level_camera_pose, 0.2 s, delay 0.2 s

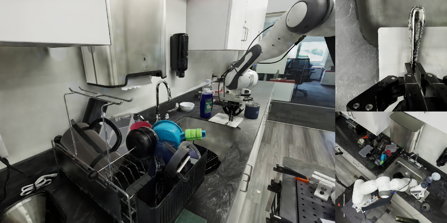R 408 409 977, 1 100 0, -78 1 63, 11. Camera 437, 0 34 94, 100 1 0
R602602494501600500422501563011

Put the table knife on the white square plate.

R602603495500600500422500562029
